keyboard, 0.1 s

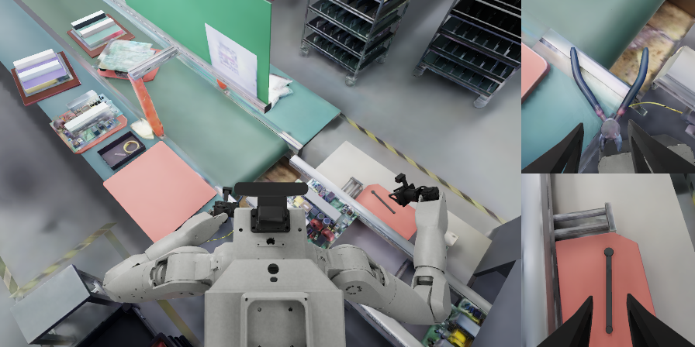R 656 1268 633, -34 82 46, 81 0 59, 34. L -136 1339 595, 7 83 55, 99 0 -12, 45. Camera 1458, 1 86 50, 100 -2 0

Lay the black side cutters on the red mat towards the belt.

L> f6 s1 x1
